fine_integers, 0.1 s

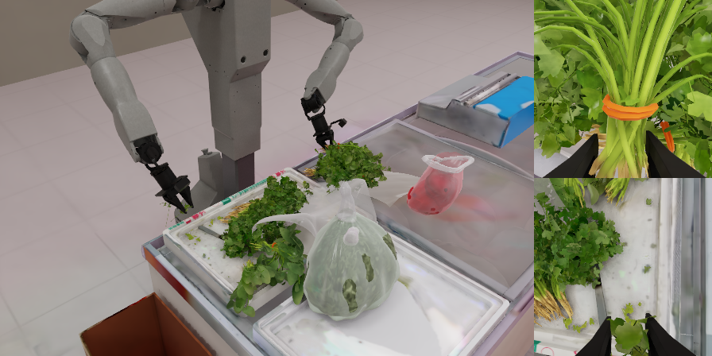R 512 -605 165, 51 25 -82, 9 -97 -24, 27. L 483 112 79, 53 6 -84, 51 -82 26, 36. Base. Camera 1555 -1198 1082, -62 55 -56, 67 75 0
51212,-60490,16539,-27784,-256,-7856,2712,48271,11171,7898,27743,8992,8363,3575,0,0,0

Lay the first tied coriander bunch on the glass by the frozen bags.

51635,-63644,16348,-28077,533,-8174,2509,48990,11730,9856,27695,8871,8162,3052,0,0,5
